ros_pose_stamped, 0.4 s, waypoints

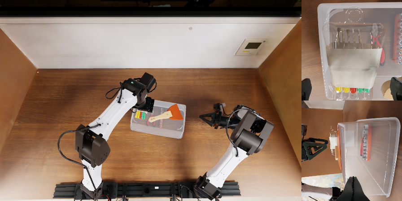R 345 -293 103, 31 93 -19, -3 -19 -98, 0. L 378 36 161, 16 -1 -99, -18 -98 -2, 85. Camera 26 -8 896, 47 -1 -88, -1 -100 1
right_pose: {position: {x: 0.3453, y: -0.2933, z: 0.1032}, orientation: {x: -0.764, y: 0.112, z: -0.114, w: 0.625}}
right_gripper: {position: 0.0000}
left_pose: {position: {x: 0.3778, y: 0.0362, z: 0.1609}, orientation: {x: -0.993, y: 0.089, z: -0.081, w: 0.000}}
left_gripper: {position: 0.0853}

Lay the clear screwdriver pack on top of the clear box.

right_pose: {position: {x: 0.3451, y: -0.2929, z: 0.1036}, orientation: {x: -0.764, y: 0.119, z: -0.114, w: 0.624}}
left_pose: {position: {x: 0.3403, y: 0.0981, z: 0.1869}, orientation: {x: -0.992, y: 0.088, z: -0.093, w: -0.008}}
left_gripper: {position: 0.0857}
